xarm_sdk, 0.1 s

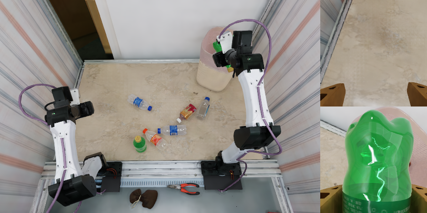R 439 -294 382, 80 -4 -60, 24 -90 37, 60. L 231 377 238, 54 17 -83, 30 -95 0, 63. Camera -166 0 962, 49 0 -87, -1 -100 -1
right.set_servo_cartesian([438.6, -294.4, 382.0, 148.1, -45.3, 38.7])
right.set_gripper_position(549)
left.set_servo_cartesian([230.5, 377.1, 237.5, -179.9, -34.2, 17.4])
left.set_gripper_position(577)

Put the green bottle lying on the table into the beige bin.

right.set_servo_cartesian([485.8, -311.2, 385.0, 146.4, -46.0, 37.4])
right.set_gripper_position(503)
left.set_servo_cartesian([230.4, 377.1, 237.4, -179.8, -34.1, 17.3])
left.set_gripper_position(588)
